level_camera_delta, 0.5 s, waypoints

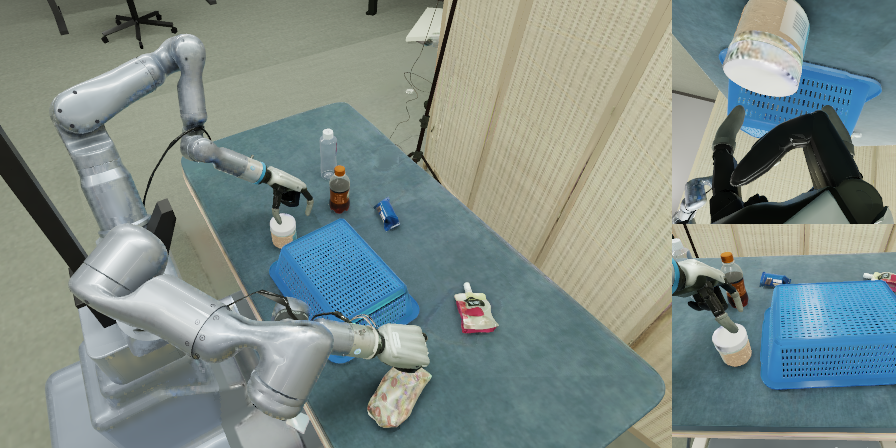R 122 853 432, -13 76 64, 99 7 12, 82, tips -39 81 130, -49 151 139, -44 86 82, -52 85 64, -65 83 51. L -118 850 820, 35 62 -70, 79 21 58, 79, tips 31 75 132, 51 144 143, 48 82 96, 54 78 73, 64 80 57. Camera 946, 0 73 68, 100 0 0

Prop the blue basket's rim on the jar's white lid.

R495503547525451500494t500501499i500499500 L533514469510501514497
